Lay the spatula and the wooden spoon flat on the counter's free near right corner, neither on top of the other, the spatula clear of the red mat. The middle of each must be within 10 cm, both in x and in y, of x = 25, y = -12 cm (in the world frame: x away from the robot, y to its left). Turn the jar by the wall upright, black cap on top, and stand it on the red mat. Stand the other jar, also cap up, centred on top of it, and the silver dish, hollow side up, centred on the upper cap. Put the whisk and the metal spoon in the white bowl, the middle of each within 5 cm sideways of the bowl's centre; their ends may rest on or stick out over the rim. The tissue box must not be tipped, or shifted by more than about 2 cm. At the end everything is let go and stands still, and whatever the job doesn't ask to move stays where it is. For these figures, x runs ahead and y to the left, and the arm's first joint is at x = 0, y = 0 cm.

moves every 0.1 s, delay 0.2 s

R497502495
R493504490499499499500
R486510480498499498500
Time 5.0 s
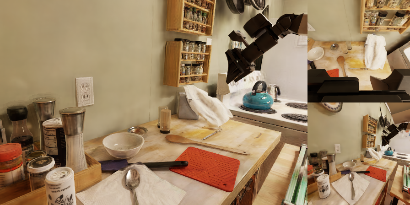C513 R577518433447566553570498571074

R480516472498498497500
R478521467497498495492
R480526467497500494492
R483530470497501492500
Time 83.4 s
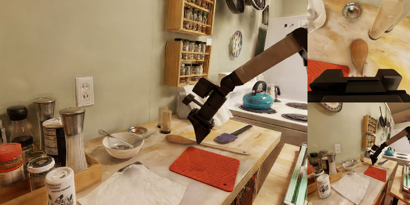C513 R546577417454587518538500593035

hold
hold
R500502502
R500503503
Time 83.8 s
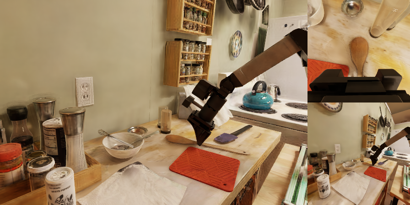C513 R547578417455587518537500593035

R500503503
R500502501
R500501500500500500465
R500501499500500500465
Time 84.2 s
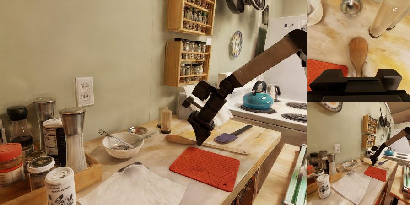C513 R547579418455587518537500593035

R500501499499500500478
R500501499499500500485
R500501499499500500485
R500501499499500500485
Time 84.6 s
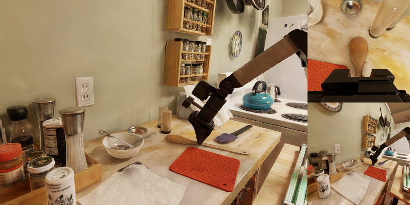C513 R547579418455587518537500593016

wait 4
R500494499
R500488499
R503475500500498499490
R506463500500496498490
R515460502502489496490
R522460504503483495490
R529465505504478495490
R531471505504476494490
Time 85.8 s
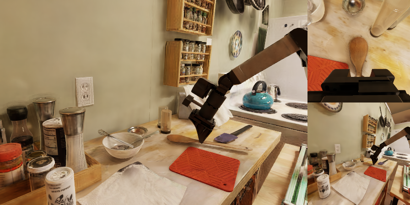C513 R550576417458590514532500595016

R532475504504474495490
R533478503503473495490
R536479502503472495490
R539483500502471495490
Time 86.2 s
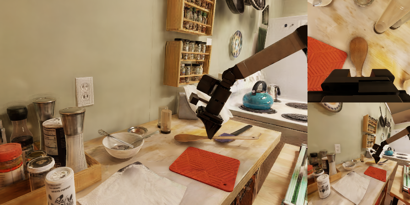C513 R559573420462592507511498599016

R543485499501471495490
R544486498499470496490
R545486499499470498490
R546486499498470499490
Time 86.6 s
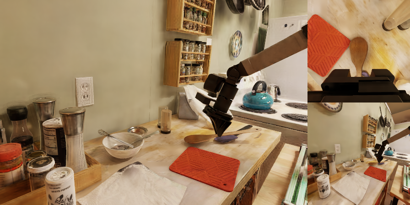C513 R570571422466594497486498599016

R548486498497471501490
R549486498497471503490
R536486495498477503490
R535486494497479506490
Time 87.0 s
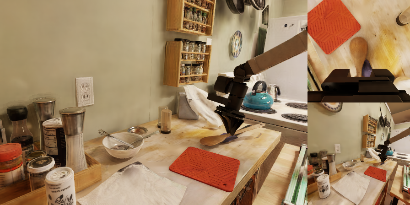C513 R584571425470594486463502593016

R536486494497479508490
R538487494496481509490
R536493495497485508490
R527498492498486508490
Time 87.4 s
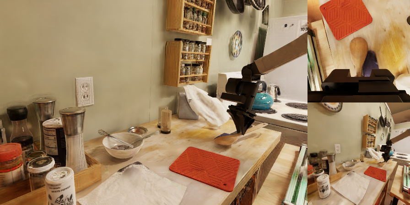C513 R594571426469592477449504586016

R521501491499488507490
R515499492500491506490
R509500495501493504490
R504501496501495503490
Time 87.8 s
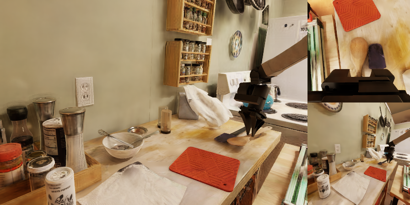C513 R605573427464588470441503580016

R503502496501496502490
R503503498
R503504499
R502505501
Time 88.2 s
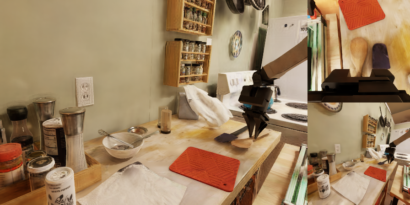C513 R607575425463587468437503578016

R502506502
R501504503
R500501504
R499499504
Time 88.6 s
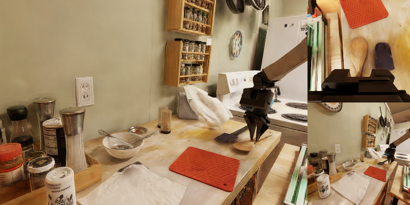C513 R608578424464587466437503578016

R499498503
R500497502
R500497502
R500497501
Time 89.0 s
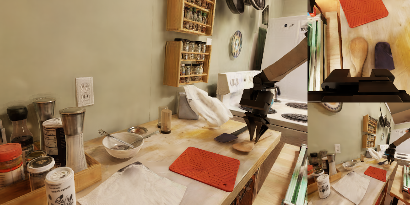C513 R608578425463587467437503577016

R500497501
R500497501
R500497501
R500498501
R500498501
R500498501
R500498501
R500498501
hold
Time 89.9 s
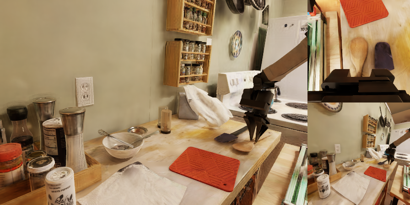C513 R608578425463587467436502577016

hold
hold
R501500500500500500518
R501500500500500499518
R501500500500500499517
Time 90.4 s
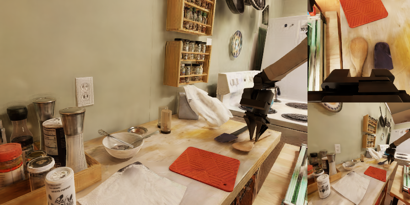C513 R608578425463587468436501577016

hold
hold
hold
R500493499
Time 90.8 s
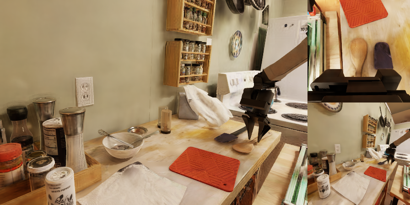C513 R608578425463587468436501577034

R499486498
R497470497
R495456496
R482451499503505495500
R471452499505509492500
R464467498505516489500
